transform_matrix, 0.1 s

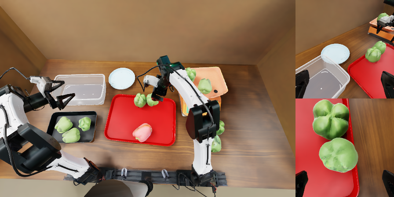R 424 -43 139, 10 32 -94, 98 -21 3, 94. L 338 369 289, 68 -67 -29, -70 -72 3, 93. Camera -4 -12 845, 48 2 -88, 3 -100 0
right matrix: 0.189 0.977 0.098 0.424 0.924 -0.210 0.318 -0.043 0.332 0.030 -0.943 0.139; gripper: 0.094
left matrix: 0.225 -0.697 0.681 0.338 -0.185 -0.717 -0.673 0.369 0.957 0.025 -0.290 0.289; gripper: 0.093

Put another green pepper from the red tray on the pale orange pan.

right matrix: -0.006 1.000 -0.008 0.417 0.967 0.008 0.255 -0.034 0.255 -0.006 -0.967 0.080; gripper: 0.095
left matrix: 0.225 -0.697 0.681 0.338 -0.184 -0.717 -0.673 0.369 0.957 0.026 -0.289 0.289; gripper: 0.094
